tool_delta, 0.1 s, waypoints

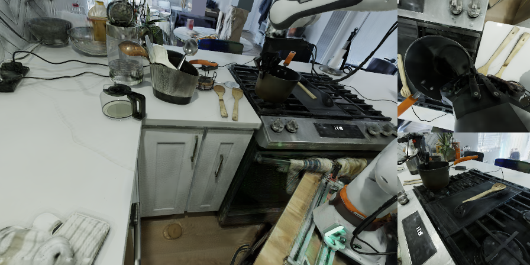R 345 309 841, 10 99 4, -95 10 -30, 4. Camera 447, 10 63 77, 99 -16 0

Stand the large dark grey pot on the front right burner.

R498500500500500500497
